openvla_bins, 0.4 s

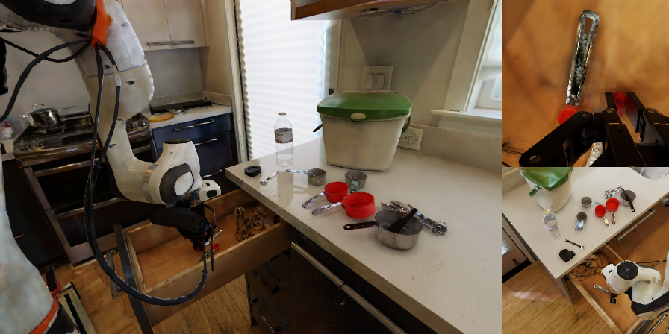R -160 245 761, 7 91 41, -94 -7 33, 18. Camera 386, -8 -91 -41

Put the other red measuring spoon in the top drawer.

129 128 129 128 128 128 10
